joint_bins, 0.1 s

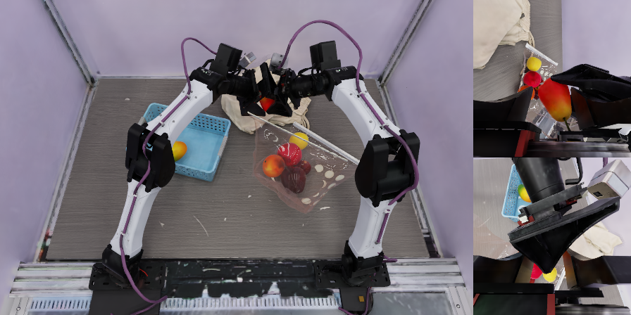R joints 12 111 103 -42 -50 -48, 444 -96 223, 24 84 -49, 97 -23 8, 58. L joints -31 135 131 -37 37 -48, 445 -97 209, 22 -82 -52, -11 -55 83, 88. Camera -181 16 943, 52 -1 -86, -1 -100 0

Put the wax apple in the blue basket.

128 128 128 128 128 128 110 128 128 128 128 128 128 253
